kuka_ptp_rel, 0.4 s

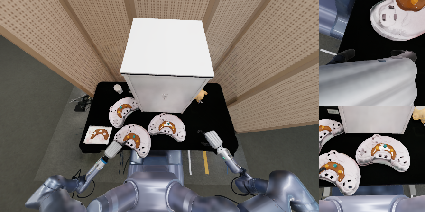R joints 17 -66 -16 -84 -97 81 4, 268 -351 150, 3 41 -91, 93 31 17, 73, tips 3 90 126, -6 149 141, -14 88 86, -30 82 72, -47 87 66. L joints -8 -95 25 -59 104 96 11, 209 248 65, 14 -38 -92, 83 -46 32, 77, tips -14 92 132, -9 154 141, 8 84 88, 24 83 75, 41 91 65. Camera 222 -24 901, 37 -1 -93, 0 -100 2

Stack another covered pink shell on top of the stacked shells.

R: GRIP(77.7)
L: PTP_REL {A1 0.79, A2 -4.61, A3 -0.99, A4 4.47, A5 0.03, A6 0.71, A7 -0.11}
L: GRIP(83.0)
